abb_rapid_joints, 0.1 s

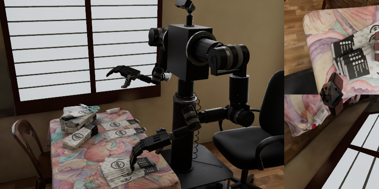R joints 95 -78 -132 -109 -90 86 63, 353 -473 239, 93 1 -38, 1 -100 0, 117, tips -37 84 168, 68 210 227, 65 238 202, 65 258 170. L joints 93 86 84 95 135 28 47, 408 392 60, 16 -81 -56, -72 -48 49, 117, tips -32 -92 163, 54 -217 211, 49 -243 186, 46 -261 153. Camera 947 1677 957, -32 -88 -34, -94 34 0
T_ROB_R: MoveAbsJ [95.1,-78.3,-132.5,-108.6,-90.4,86.3,62.8], vmax, fine, tool0;
T_ROB_R: g_MoveTo 117.0;
T_ROB_R: Set_thumb [-37.0,84.3,167.6];
T_ROB_R: Set_index [67.9,210.1,226.7];
T_ROB_R: Set_middle [65.3,238.2,202.2];
T_ROB_R: Set_ring [65.4,257.5,169.9];
T_ROB_L: MoveAbsJ [93.1,85.6,83.8,94.6,134.8,27.8,46.9], vmax, fine, tool0;
T_ROB_L: g_MoveTo 117.2;
T_ROB_L: Set_thumb [-32.3,-92.1,163.5];
T_ROB_L: Set_index [53.7,-216.7,210.8];
T_ROB_L: Set_middle [48.5,-243.4,185.6];
T_ROB_L: Set_ring [46.0,-260.6,152.8];

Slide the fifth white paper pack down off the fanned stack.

T_ROB_R: Set_thumb [-37.3,84.5,166.9];
T_ROB_R: Set_index [67.8,210.1,226.7];
T_ROB_R: Set_middle [64.9,238.1,202.2];
T_ROB_R: Set_ring [64.8,257.4,169.9];
T_ROB_L: MoveAbsJ [92.9,85.9,83.8,94.5,135.1,27.7,46.9], vmax, fine, tool0;
T_ROB_L: g_MoveTo 116.9;
T_ROB_L: Set_thumb [-32.2,-92.2,163.4];
T_ROB_L: Set_index [53.4,-216.6,210.7];
T_ROB_L: Set_middle [48.3,-243.3,185.6];
